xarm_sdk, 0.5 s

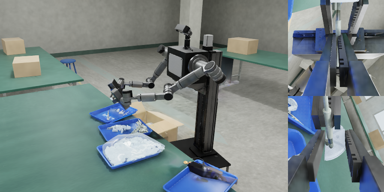R 535 -174 164, 49 85 -18, 53 -12 84, 19. L 508 -169 176, 3 -99 -16, 52 -13 84, 3. Camera 942 1677 864, -32 -88 -34, -94 34 0
right.set_servo_cartesian([535.0, -174.4, 164.0, 102.3, -31.0, 143.8])
right.set_gripper_position(178)
left.set_servo_cartesian([508.0, -169.5, 176.5, 101.0, 30.7, 7.3])
left.set_gripper_position(24)

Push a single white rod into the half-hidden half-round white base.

right.set_servo_cartesian([533.0, -173.5, 164.7, 102.2, -31.1, 144.3])
right.set_gripper_position(0)
left.set_servo_cartesian([505.4, -169.1, 177.0, 101.0, 30.1, 8.0])
left.set_gripper_position(0)
